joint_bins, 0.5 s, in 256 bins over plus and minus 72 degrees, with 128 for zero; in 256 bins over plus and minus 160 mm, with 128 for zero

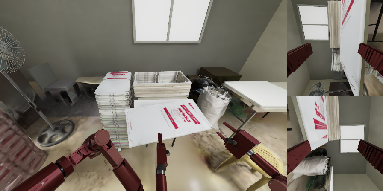R joints -17 16 -40 -103 -86 61 73, 507 -534 129, 95 31 -2, 3 -2 100, 92. L joints 13 115 48 -90 -4 115 -45, 425 -97 122, 100 -9 -4, -4 -2 -100, 92. Base. Head 0 34. Camera 93 0 698, 82 0 -58, 0 -100 0

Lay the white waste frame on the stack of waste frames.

127 129 127 133 123 131 131 255 131 128 129 132 135 126 133 253 128 128 128 128 128
